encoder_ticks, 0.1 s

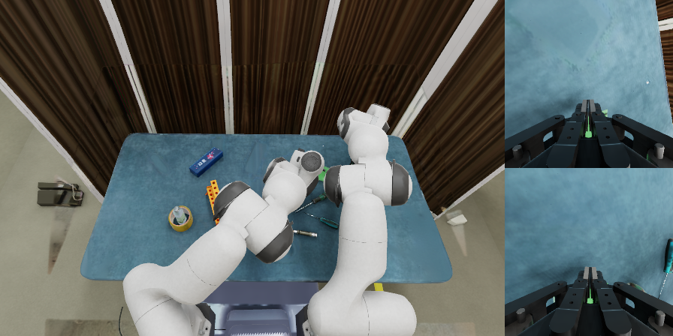R joints 0 56 -24 -74 23 93 42, 581 -402 35, -47 23 -85, -77 35 53, 1. L joints -56 53 17 -92 -13 173 -145, 622 -252 43, 48 -22 -85, 76 -38 53, 2. Camera -91 20 1133, 55 0 -84, 1 -100 1
2042,2680,1778,1206,2307,3103,2522,1,1414,2647,2245,1002,1902,4014,402,2

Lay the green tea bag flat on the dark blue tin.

2046,2676,1775,1201,2305,3104,2529,0,1418,2669,2245,1027,1894,4012,390,0
